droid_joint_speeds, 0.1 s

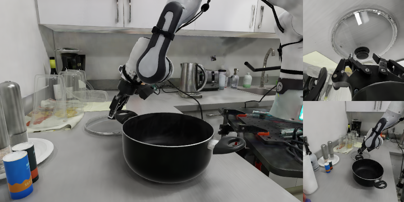R joints 5 44 -3 -117 17 189 -8, 679 -18 50, 46 -4 -89, 11 99 0, 76. Camera 427 687 282, 13 -96 -23, -99 -13 0

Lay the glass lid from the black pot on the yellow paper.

[0.00, -0.01, 0.00, -0.01, -0.01, -0.01, -0.01, 0.60]
